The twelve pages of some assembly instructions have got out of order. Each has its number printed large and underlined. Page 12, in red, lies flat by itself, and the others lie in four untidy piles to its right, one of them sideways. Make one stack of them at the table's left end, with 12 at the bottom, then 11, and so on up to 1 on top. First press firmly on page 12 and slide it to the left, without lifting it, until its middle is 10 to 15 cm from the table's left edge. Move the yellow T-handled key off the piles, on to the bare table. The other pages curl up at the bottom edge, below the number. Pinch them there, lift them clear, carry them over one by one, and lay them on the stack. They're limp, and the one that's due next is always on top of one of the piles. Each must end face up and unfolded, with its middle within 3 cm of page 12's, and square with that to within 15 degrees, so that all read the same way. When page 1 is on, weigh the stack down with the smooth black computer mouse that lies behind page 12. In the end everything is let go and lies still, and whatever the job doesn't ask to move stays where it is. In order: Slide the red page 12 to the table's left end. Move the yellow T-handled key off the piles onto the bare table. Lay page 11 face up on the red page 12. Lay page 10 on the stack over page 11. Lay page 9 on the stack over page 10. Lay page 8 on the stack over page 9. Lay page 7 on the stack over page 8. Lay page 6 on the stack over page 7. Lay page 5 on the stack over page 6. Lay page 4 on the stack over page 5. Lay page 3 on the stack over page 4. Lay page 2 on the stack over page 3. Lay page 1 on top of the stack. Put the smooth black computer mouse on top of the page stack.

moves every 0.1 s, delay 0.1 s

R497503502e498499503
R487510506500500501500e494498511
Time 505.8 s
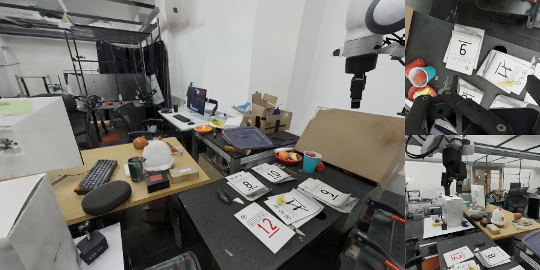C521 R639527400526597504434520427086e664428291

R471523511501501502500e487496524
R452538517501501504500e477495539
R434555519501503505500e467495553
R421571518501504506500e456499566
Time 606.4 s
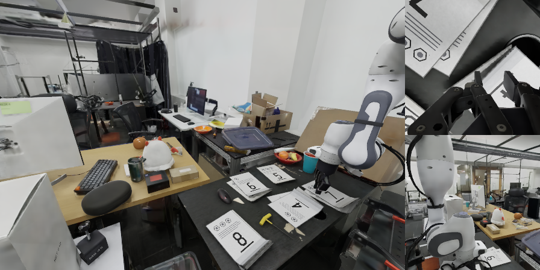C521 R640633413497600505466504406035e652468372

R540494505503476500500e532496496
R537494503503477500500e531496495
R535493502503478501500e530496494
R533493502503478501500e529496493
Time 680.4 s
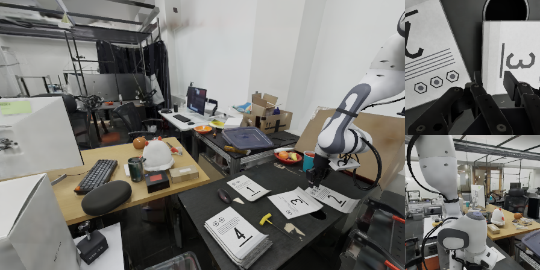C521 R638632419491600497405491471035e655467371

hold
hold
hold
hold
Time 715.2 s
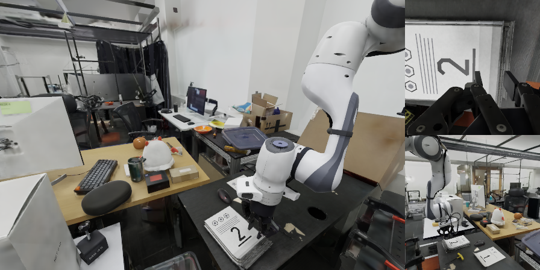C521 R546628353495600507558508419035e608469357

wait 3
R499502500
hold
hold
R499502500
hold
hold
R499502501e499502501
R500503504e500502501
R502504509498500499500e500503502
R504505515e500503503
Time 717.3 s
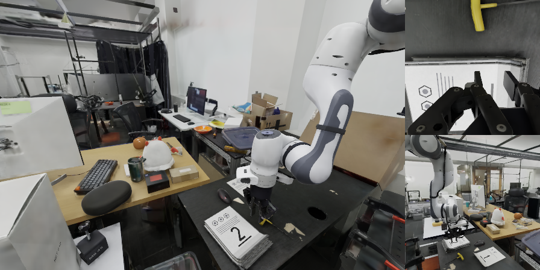C521 R553630372502600501556500417035e610469359

R516509554498500504500e501509507
R519509557500499504500e501509507
R522508559501499504500e501509507
R524507559503499504500e501509506
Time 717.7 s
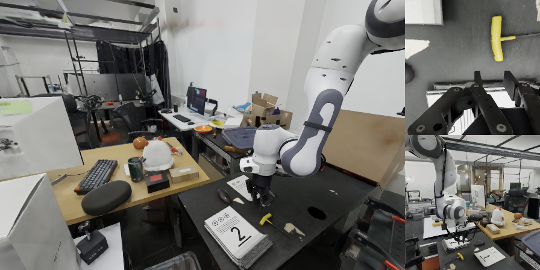C521 R560631388500600498555498417035e611470360

R525506557504499504500e501509506
R526505555505499503500e500508505
R526504551505499503500e500508505
R525503547505499502500e499508504
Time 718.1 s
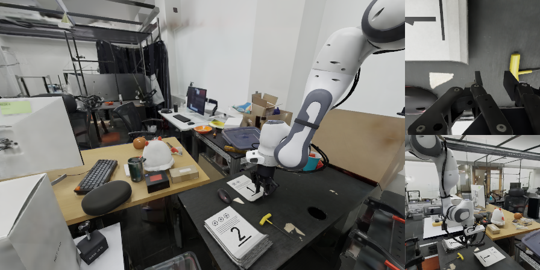C521 R568631404497600500554502416035e613471362

R523503542505499502500e499508504
R520503536505499501500e499507504
R516503528505499501500e498507503
R511504520504499501500e497507502
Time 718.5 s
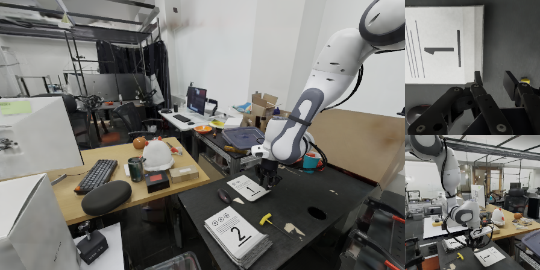C521 R575630416496600504554505416035e613471362

R506505513503498501500e497507502
R503506509503498500500
R501506507503499500500
R501506507
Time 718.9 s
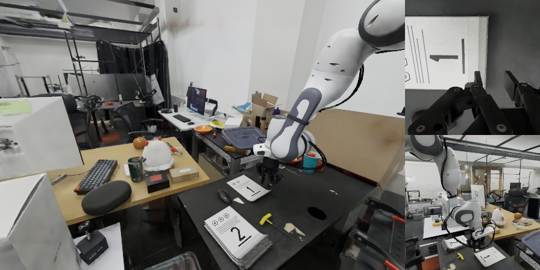C521 R577630418496600505554506416035e614471363

R501506507
R502505507
R502505506
R501504504
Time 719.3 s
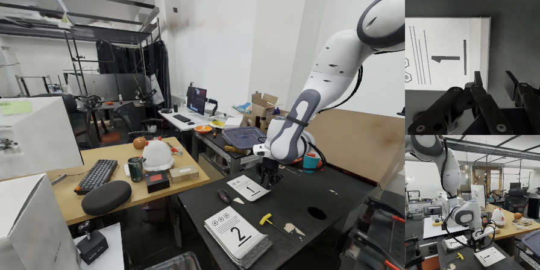C521 R577630419496600506555508417035e613472362

R500502502
hold
hold
hold
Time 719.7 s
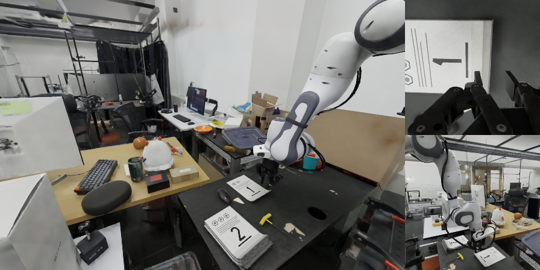C521 R577632420495600507555509417035e612474363

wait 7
R498512504
R496523508
R495524509
R495530509
R496531508
R496526507
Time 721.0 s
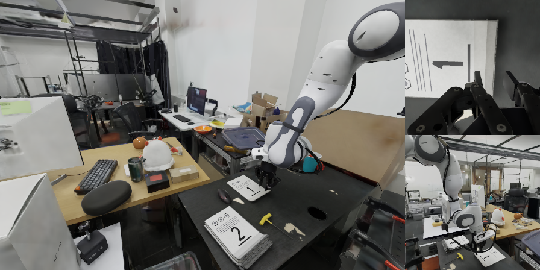C521 R577637421496600507555508417035e611478364

R497523506
R497520506
R497517505
R497516505
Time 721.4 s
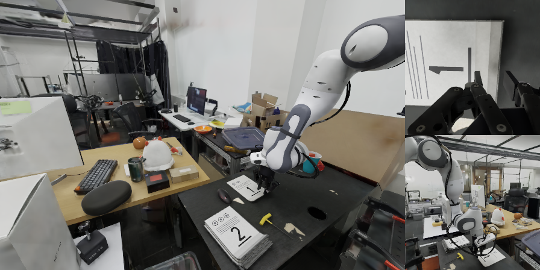C521 R576643422496600507555508417035e610483366

R498513504
R498512504
R499512503
R499510503
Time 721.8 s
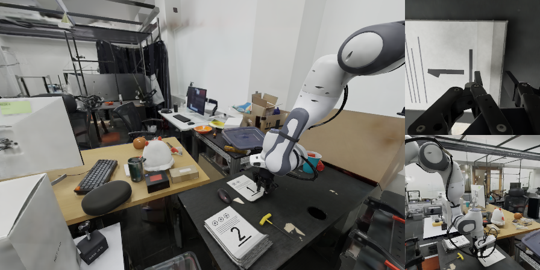C521 R576645422496600507555508417035e609486367

R499510502
R499510502
R499510502
R499509502
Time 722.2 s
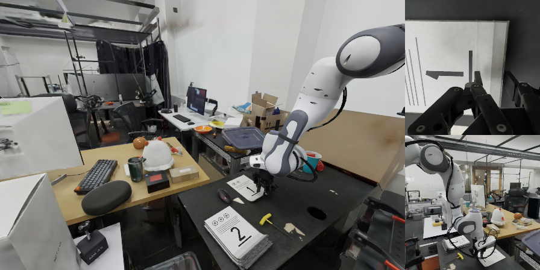C521 R576647422496600507555508417035e609488367

R499508502
R499507502
R499506502
R499505502
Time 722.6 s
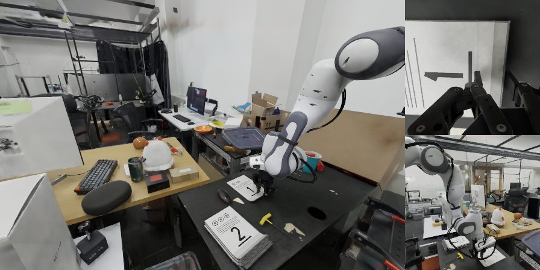C521 R576648422496600507555508417035e609489367

R499504502500500501465
R499504502500500501465
R500504502500500501468
R500503501500500501478
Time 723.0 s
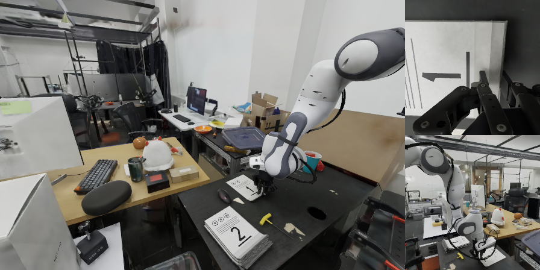C521 R576649423496600507555508417017e609489367

R499502500500500501488
hold
R498500499
R498499498
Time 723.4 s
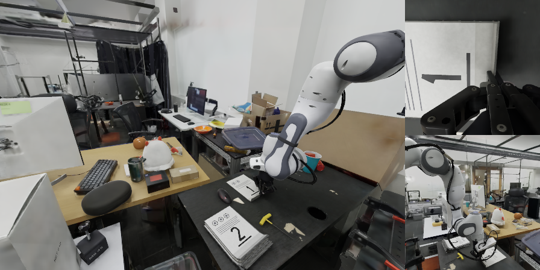C521 R576650423496600508555509417002e609490368

R498499499
hold
hold
hold
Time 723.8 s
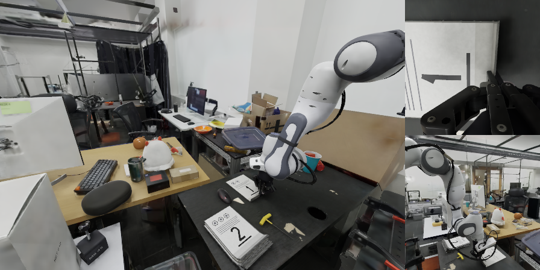C521 R576650423495600507555509417002e609490368

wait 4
R500499499
R500498499
R500480501
R499462503
R498441504
R499427502
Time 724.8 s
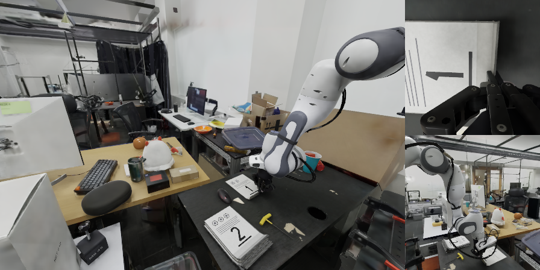C521 R574646425494599509555511417002e610487367

R500419500497500498498
R500417499497500498498
R500418499497500498498
R500420499497500498498
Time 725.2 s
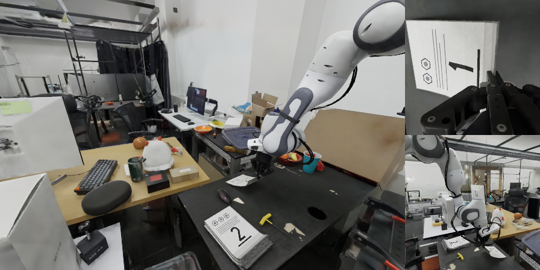C521 R571625430493599509555511417002e613473363

R498423499498499498498
R497424499498499498498
R486433486498499498498
R476441473498498498498
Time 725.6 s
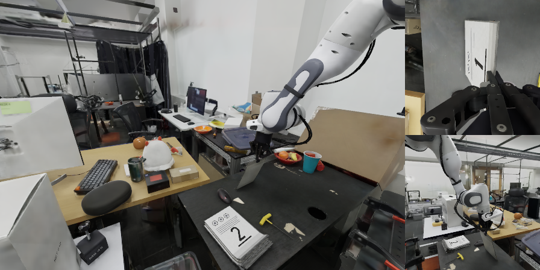C521 R569602433493599508555511417002e617459356

R470459461498499498498
R468475455
R471486454
R474492456499502497498
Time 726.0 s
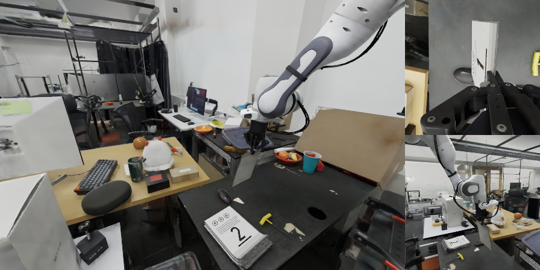C521 R558590426493599507558510419002e617452348

R476494458499502497498
R476493459
R476493460500502498498
R475492460
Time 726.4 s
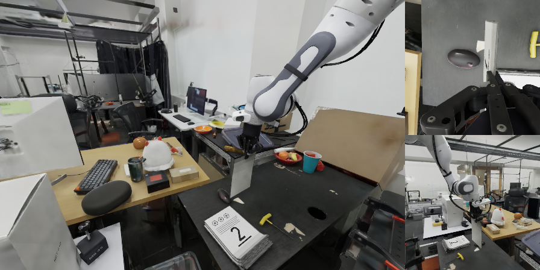C521 R548589414493600507559509420002e613451344

R475493460
R475494460
R475496460
R475497461
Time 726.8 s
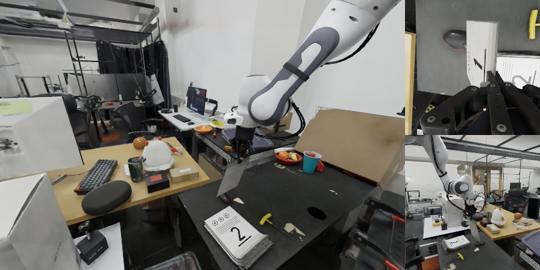C521 R538589403493600507560509420002e610450339

R474498461
R474500462500502498498
R474502463500502498498
R480509462500503498498
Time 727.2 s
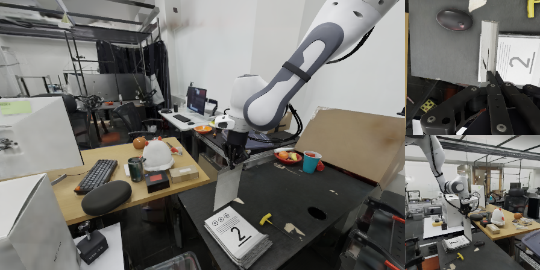C521 R528589391493600507560510421002e607450335

R485515461500503498498
R492515470500503498498
R504520473501503498498
R514524475501503499498
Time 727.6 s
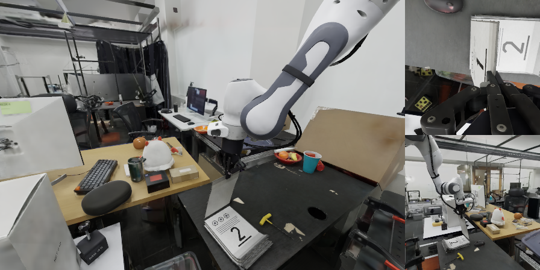C521 R523592380494600506560508421002e603451332

R521529473501503500498
R524531471502503500498
R525534471502503500498
R524535471502503499498
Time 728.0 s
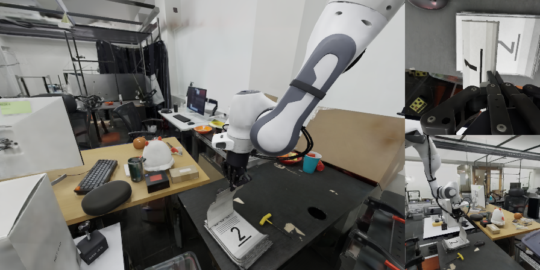C521 R528600372494600505560508421002e601452331

R522533474502503499498
R521534476502503500498
R521534477502503500498
R521535478502503500498
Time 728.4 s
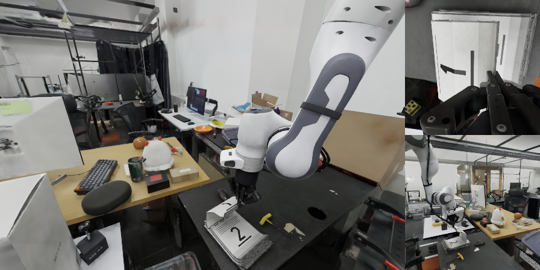C521 R534611363495600505560507421002e598455330

R520538480502503499498
R518540482502503499498
R514540486502503500498
R512539489502503500498
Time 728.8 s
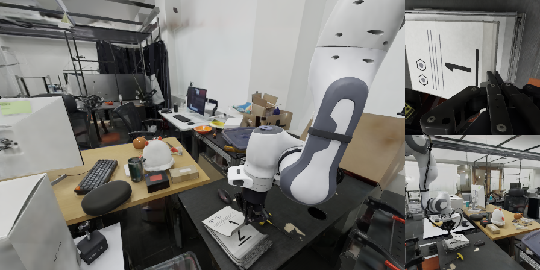C521 R539622355495600505560507420002e592461329

R510535494502502500498
R507532497503502500498
R504526500503503500498
R501522502503503500498
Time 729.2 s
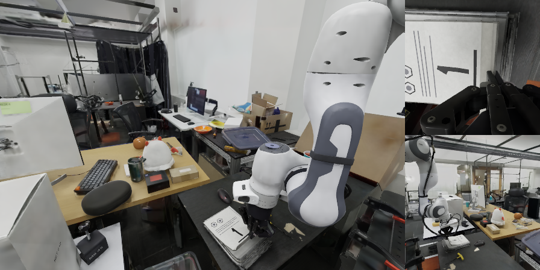C521 R543632351495600504560507421002e587468329

R499517503503503500498
R498514505502503500498
R498510506502503500498
R498507506502503500498
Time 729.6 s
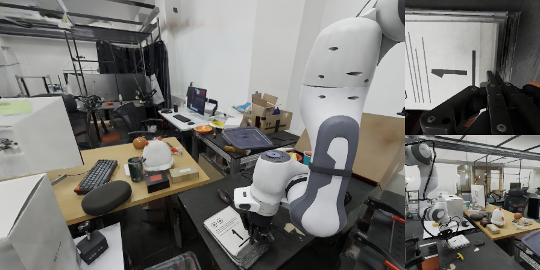C521 R544637350495600505560507421002e585472329

R498505506502503500533
R498503506502503500533
R499503506502503500530
R499502505502503500521
